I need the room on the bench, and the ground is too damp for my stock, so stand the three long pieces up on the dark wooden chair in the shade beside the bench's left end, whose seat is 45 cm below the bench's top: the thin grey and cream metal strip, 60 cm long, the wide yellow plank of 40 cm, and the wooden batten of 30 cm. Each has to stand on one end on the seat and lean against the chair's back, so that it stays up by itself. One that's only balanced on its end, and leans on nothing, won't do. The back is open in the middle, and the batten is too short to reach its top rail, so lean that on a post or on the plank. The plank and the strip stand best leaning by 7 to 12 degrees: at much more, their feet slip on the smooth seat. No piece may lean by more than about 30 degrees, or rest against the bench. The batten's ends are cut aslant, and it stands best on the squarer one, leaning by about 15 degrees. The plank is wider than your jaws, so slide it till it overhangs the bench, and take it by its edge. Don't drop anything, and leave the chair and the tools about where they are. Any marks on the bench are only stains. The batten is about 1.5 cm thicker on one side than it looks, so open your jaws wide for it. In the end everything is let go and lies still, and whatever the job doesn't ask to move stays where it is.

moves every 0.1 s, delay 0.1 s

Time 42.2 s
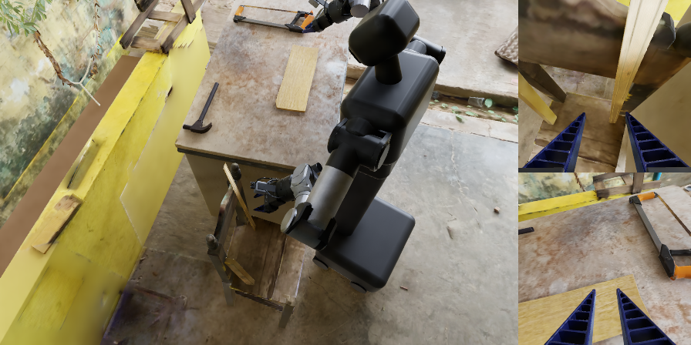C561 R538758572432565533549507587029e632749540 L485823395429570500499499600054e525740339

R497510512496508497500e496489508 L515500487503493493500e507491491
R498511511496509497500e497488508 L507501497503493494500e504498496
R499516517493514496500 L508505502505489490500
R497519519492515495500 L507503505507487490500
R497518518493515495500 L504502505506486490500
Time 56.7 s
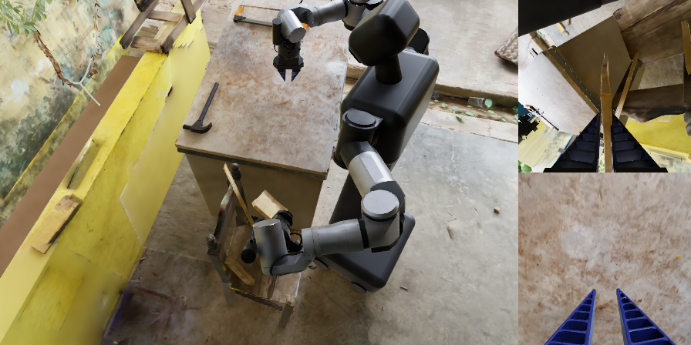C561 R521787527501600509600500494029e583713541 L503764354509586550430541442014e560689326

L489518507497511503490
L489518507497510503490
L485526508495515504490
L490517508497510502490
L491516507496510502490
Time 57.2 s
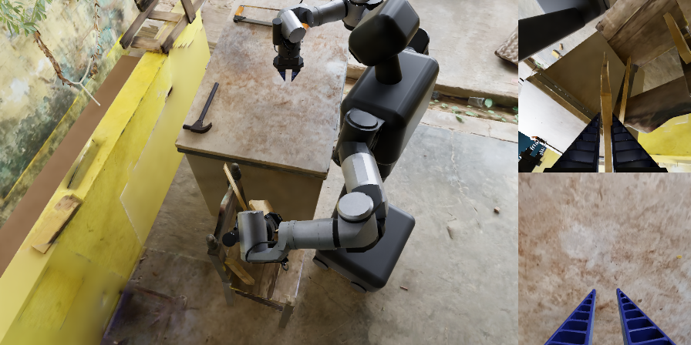C561 R521787527501600509600500494029e583713541 L496775357514591540416532456014e548691327

L487524507494515504490
L485527510494518505490
L486526509494517505490
L486525509493517505490
L486525509493517505490
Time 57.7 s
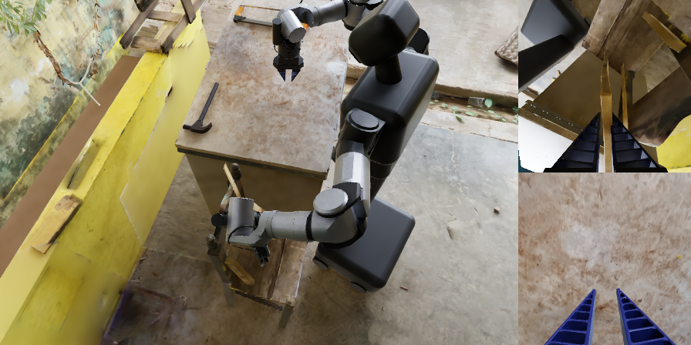C561 R521787527501600509600500494029e583713541 L488789360515596523404520479014e535692330

L486525509493517505490
L486524508493517505490
L486523508493517506490
L486523508493517506490
L486525508493517505490
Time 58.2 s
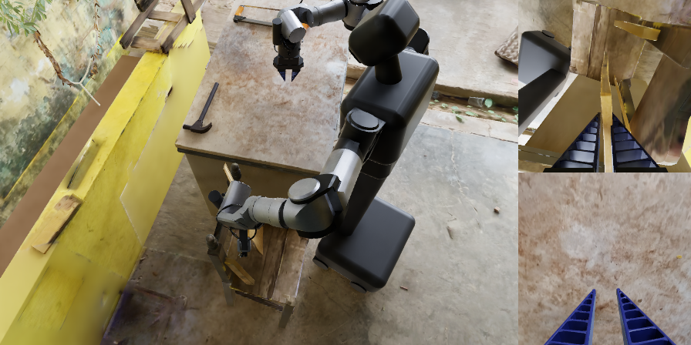C561 R521787527501600509600500494029e583713541 L480802364508600505401507508014e522692337

L485526507493516505490
L492516503496509503490
L493514502498503500490
L491516501499502500490
L490515502499502500490
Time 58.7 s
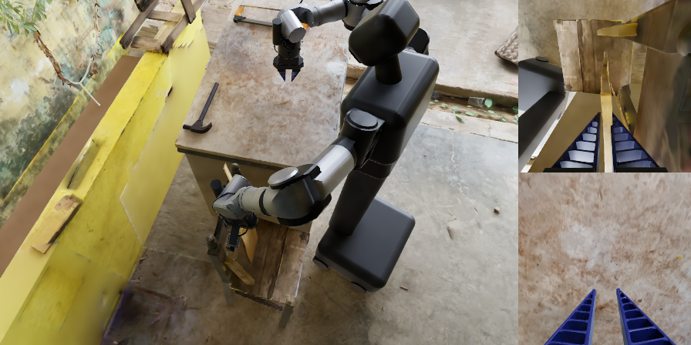C561 R521787527501600509600500494029e583713541 L474812367503600498403504524014e512693345

L493513499499501500490
L495509500
L496507499
L496506500499501499490
L496506500
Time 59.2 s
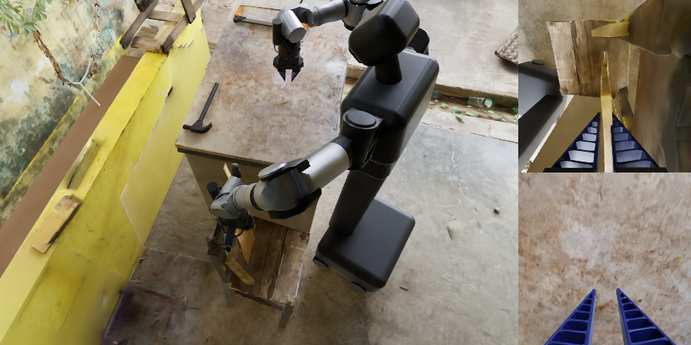C561 R521787527501600509600500494029e583713541 L471817367503600497403504526014e507695350

L497505500
L497505500
L496505501
L497503501
L498501500
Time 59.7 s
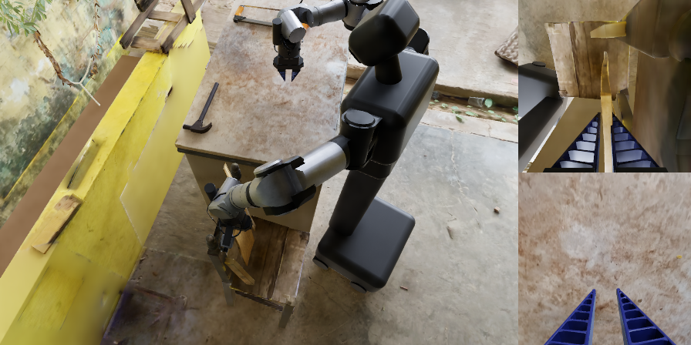C561 R521787527501600509600500494029e583713541 L469819367504600496404505526014e504697352

hold
hold
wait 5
L500502500
L500504500
L500506500
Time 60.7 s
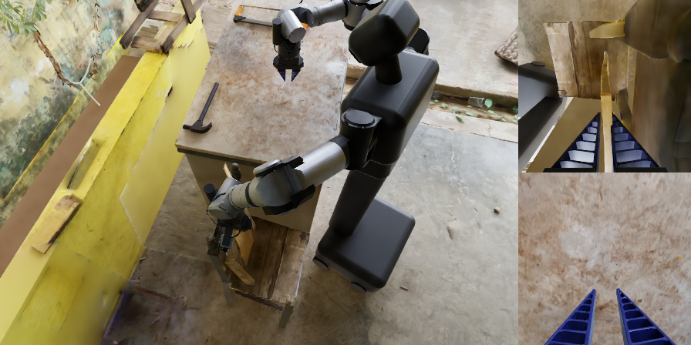C561 R521787527501600509600500494029e583713541 L469820367504600496404505526014e504698353

L500506500
L500505500
L500505499
L500500500
L500500500500500500490
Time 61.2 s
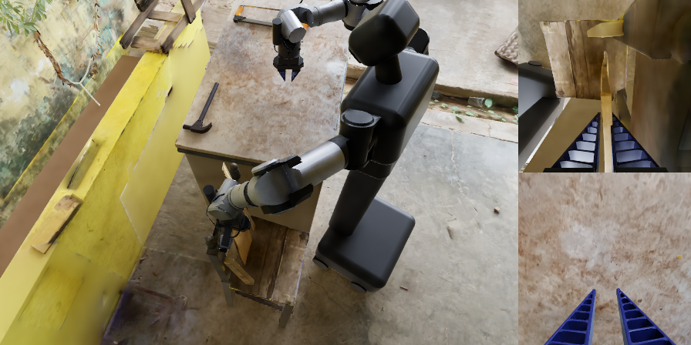C561 R521787527501600509600500494029e583713541 L468821368503600497403503525014e503698354

L501500500
L501499499
L502498499
L502498500
hold
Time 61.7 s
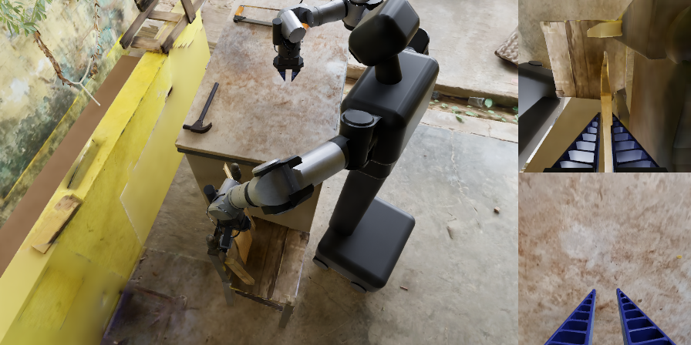C561 R521787527501600509600500494029e583713541 L468821368503600497403503526014e504698353

hold
L501500498
L501500498
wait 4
L502500499499500499490
L505500499499500498490
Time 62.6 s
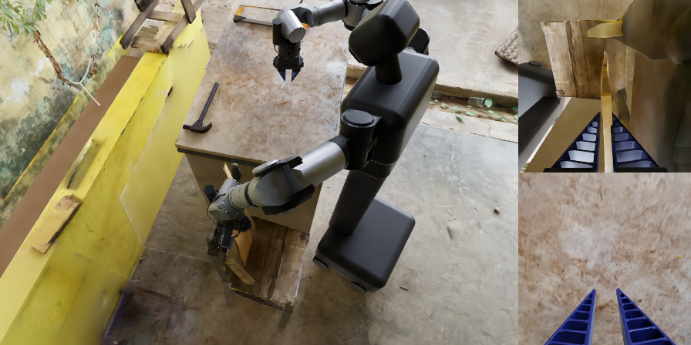C561 R521787527501600509600500494029e583713541 L468821367503600497403504525014e504698353

L504500499500500498514
L502500500500500499508
L501500499499500499505
L502501499
hold
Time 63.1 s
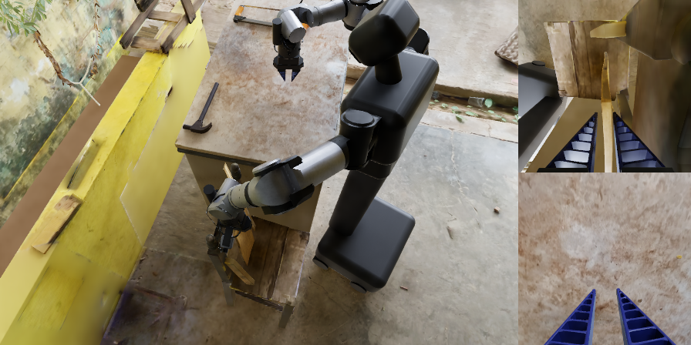C561 R521787527501600509600500494029e583713541 L469820367505600496403505526022e504698353

hold
hold
L497500501502500506500
L493500502504500513500
L492500504505500515506
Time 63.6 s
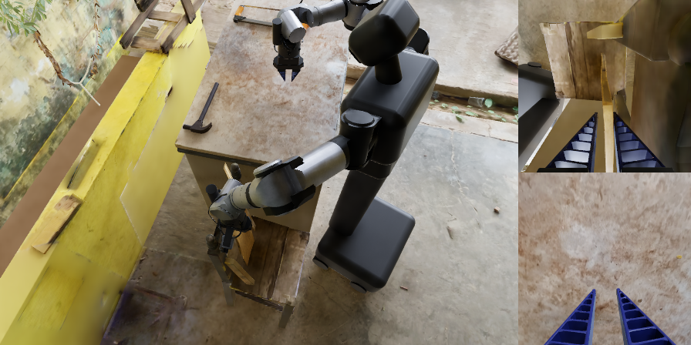C561 R521787527501600509600500494029e583713541 L467821367495600498403496525022e506697351

L492500506505500515506
L493498505505501515506
L495496505505501514500
L496493506504500509500
L498491505502501505500
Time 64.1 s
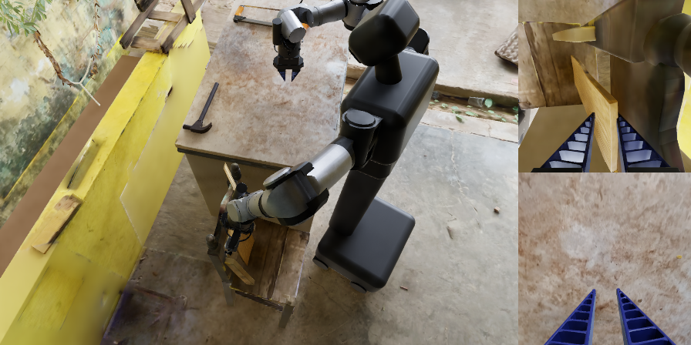C561 R521787527501600509600500494029e583713541 L464819368472596504407471524030e513694344

L496488504502501504500
L496486503501500503500
L501478501
L506471501501500503500
L518466498502500503500
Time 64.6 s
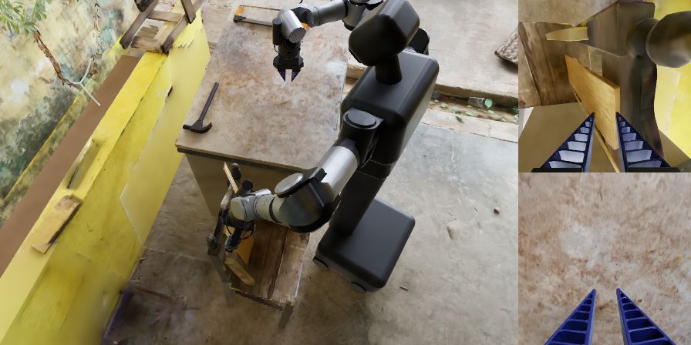C561 R521787527501600509600500494029e583713541 L464809368466594506409466524030e523692337

L528464496501501502500
L529472496501500502520
L524483497501500502520e540501486
L520489497501500501511e531502491
L516491499
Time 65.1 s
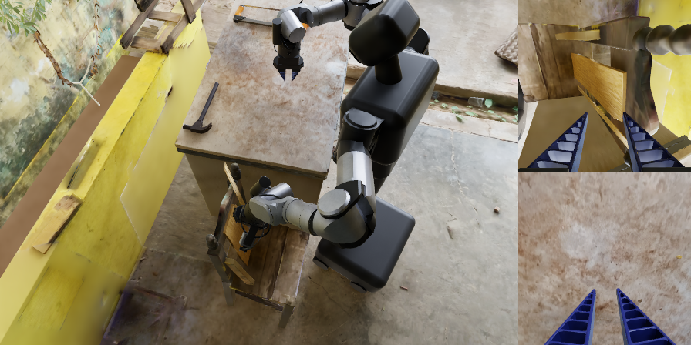C561 R521787527501600509600500494029e583713541 L476797365463593507410462524049e544690328

L511493498
L509495498500500500520
L508496498500500500520
L508497498500500500511
L507497498
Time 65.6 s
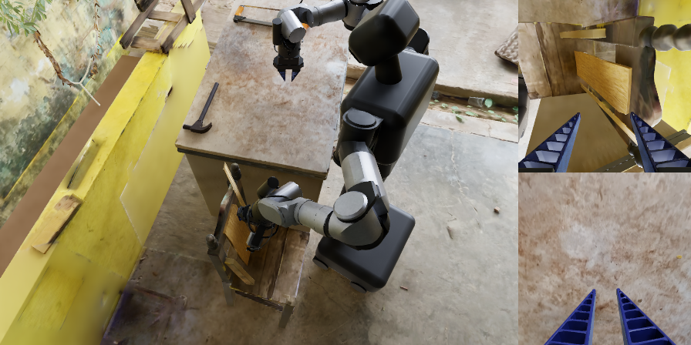C561 R521787527501600509600500494029e583713541 L481794364463592508410462523069e551690327

L506497498
L506497499
L506497499
L505498499
L502499499
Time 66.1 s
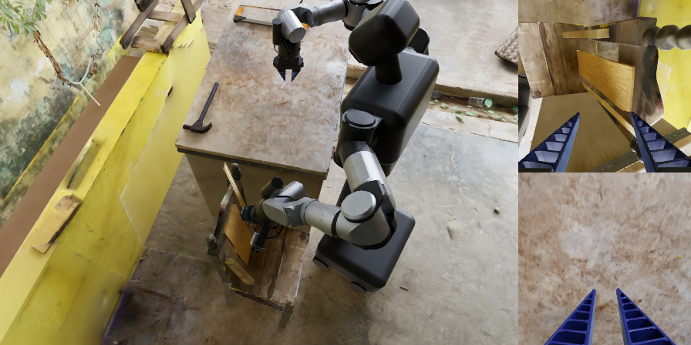C561 R521787527501600509600500494029e583713541 L484793363463592508411462523069e555689326

hold
hold
hold
hold
hold
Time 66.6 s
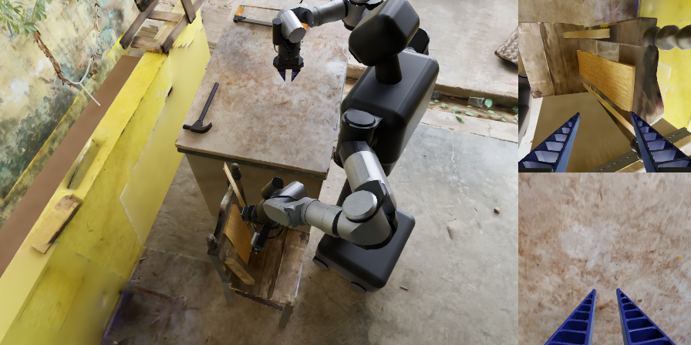C561 R521787527501600509600500494029e583713541 L484793363463592508410462523069e555689327

hold
hold
hold
hold
hold
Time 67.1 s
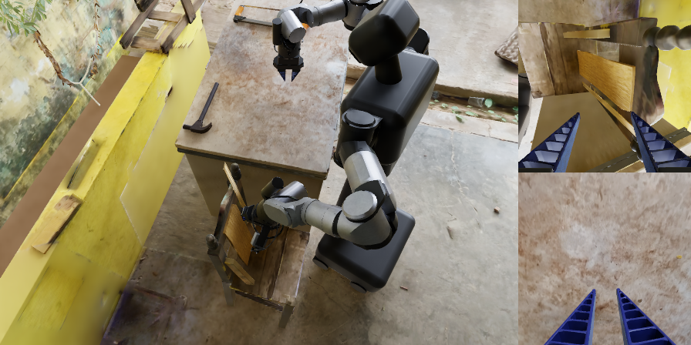C561 R521787527501600509600500494029e583713541 L484793363463592507410462523069e555689327

hold
hold
hold
hold
hold
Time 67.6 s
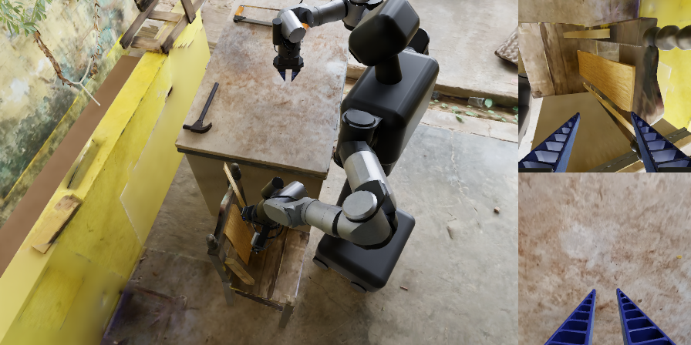C561 R521787527501600509600500494029e583713541 L484793363463593507410462523069e555689327

done
